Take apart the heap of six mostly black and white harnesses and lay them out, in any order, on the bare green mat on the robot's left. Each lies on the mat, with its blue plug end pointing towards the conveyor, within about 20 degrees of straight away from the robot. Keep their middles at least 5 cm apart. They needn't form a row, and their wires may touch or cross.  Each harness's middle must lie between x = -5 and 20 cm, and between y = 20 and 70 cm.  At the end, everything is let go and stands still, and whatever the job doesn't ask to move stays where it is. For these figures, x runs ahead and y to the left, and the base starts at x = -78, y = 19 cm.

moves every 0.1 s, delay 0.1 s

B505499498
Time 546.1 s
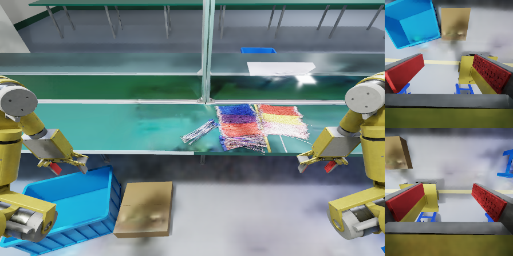C545 R608645340501600499600499500085e619616296 L392646338501600500600499503085e381616293 E500545

B509497495
B514496493
B517495493
B518494491
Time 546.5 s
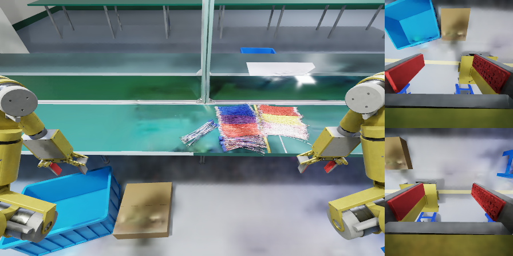C545 R606645340501600500600499498084e617616296 L391645341501600500600499502084e379616296 E500545

B518494491
B518494491
B518494490
B519495491
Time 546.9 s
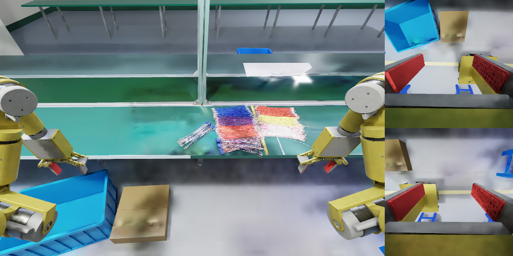C545 R609647340501600499600499499084e619617296 L393647340501600500600499502084e382617295 E500545

B519495491
B519495490
B518494491
B518494491
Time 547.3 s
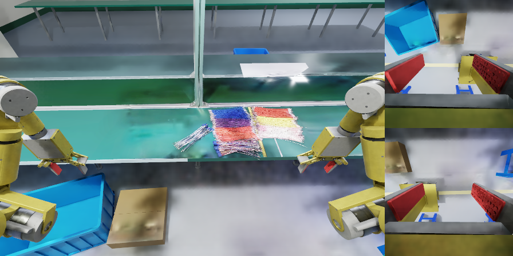C545 R608647340501600499600499500084e619618296 L392648337501600500600499503084e381618292 E500545

B518494491
B518494491
B518494490
B518494490
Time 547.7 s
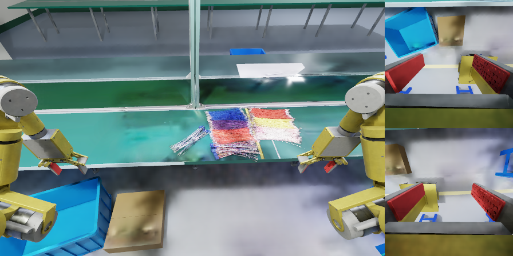C545 R612647338501600499600499499084e623617294 L396647338501600500600499502084e385617293 E500545

B518494490
B518494490
B518494491
B518494491
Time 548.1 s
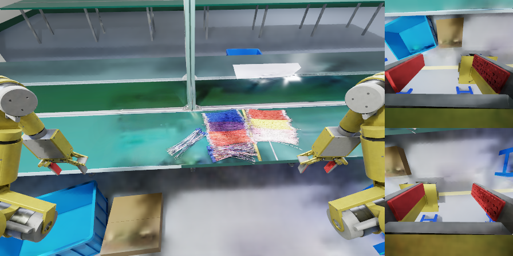C545 R607646341501600499600499499084e618617297 L392647340501600500600499502084e380617295 E500545

B518495491
B519495491
B519495491
B519494491
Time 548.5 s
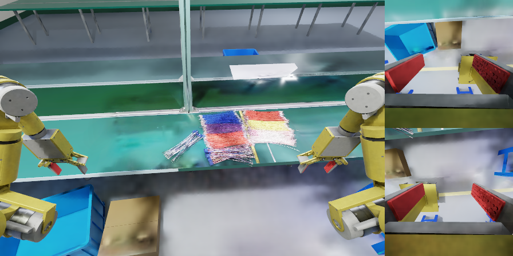C545 R612648345501600499600499500084e623619301 L396648343501600500600499503084e385619298 E500545

B518494490
B518494490
B518494490
B518494490
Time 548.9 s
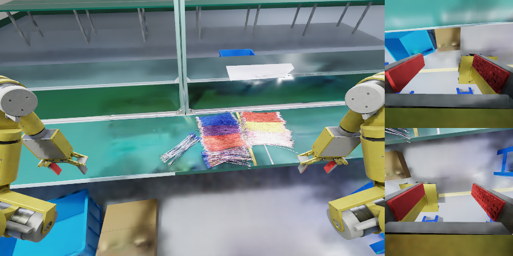C545 R609644340501600499600499499084e619615296 L393645340501600500600499502084e381615296 E500545

B518494491
B518494491
B518494491
B518495491
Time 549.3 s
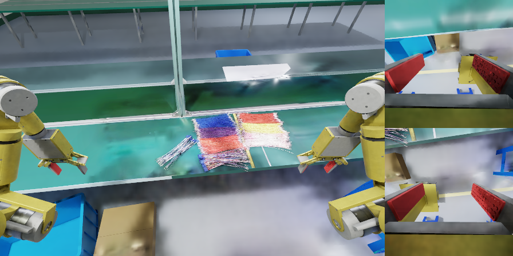C545 R609648340501600499600499499084e620619296 L394648339501600500600499502084e382618294 E500545

B519495491
B519495491
B519494491
B518494490
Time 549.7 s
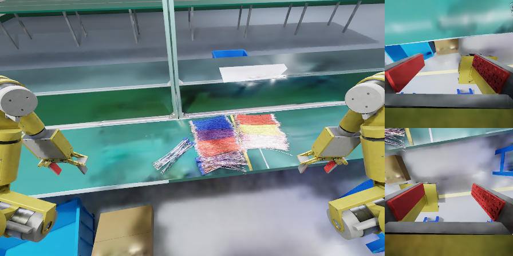C545 R607647338501600499600499498084e617618294 L391648340501600500600499501084e379618295 E500545

B518494490
B518494490
B518494490
B518494491
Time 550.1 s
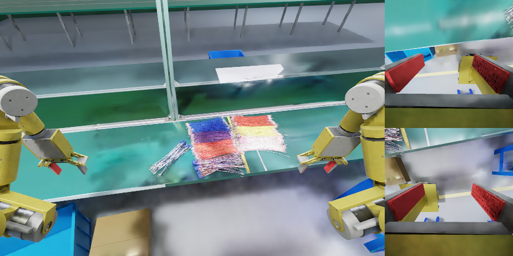C545 R602646340501600499600499499084e613617296 L386647340501600500600499502084e375617295 E500545

B518494491
B518495491
B519495491
B519495491
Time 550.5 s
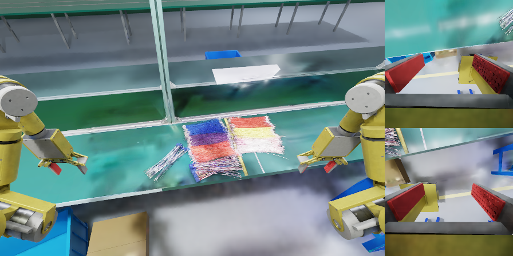C545 R605647336501600499600499498084e616617292 L390647338501600500600499501084e378617294 E500545

B519494491
B518494490
B518494491
B518494490
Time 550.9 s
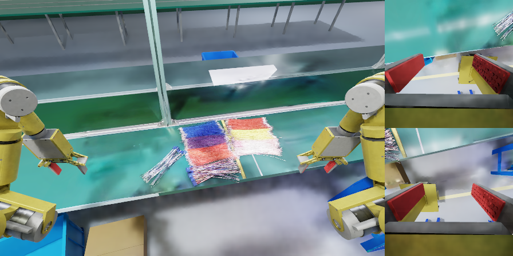C545 R606647337501600499600499499084e617618293 L390648336501600500600499502084e379618292 E500545

B518494490
B519494491
B519495491
B519495491
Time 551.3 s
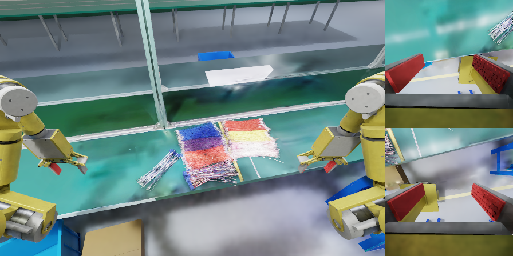C545 R608646335501600499600499499084e619617291 L393647336501600500600499502084e381617291 E500545

B518495491
B518494490
B518494490
B518494490
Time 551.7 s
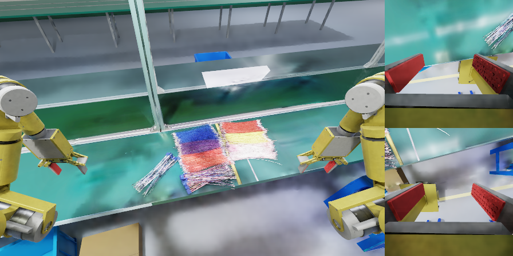C545 R607648343501600499600499499084e618619300 L391649343501600500600499502084e380619298 E500545

B518494491
B518495491
B518495491
B519495491
